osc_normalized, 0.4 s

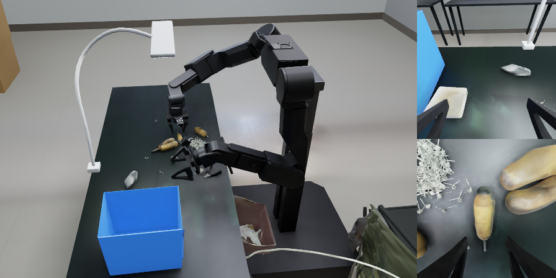R 413 -185 33, 0 7 -100, 99 14 1, 49. L 439 227 138, 93 0 -38, 0 -100 0, 99. Camera 432 1384 1056, -9 -82 -56, -99 11 0

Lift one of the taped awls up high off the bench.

[0.000, 0.001, -0.054, 0.000, 0.000, 0.000, 0.01, 0.000, 0.000, 0.000, 0.000, 0.000, 0.000, -0.99]
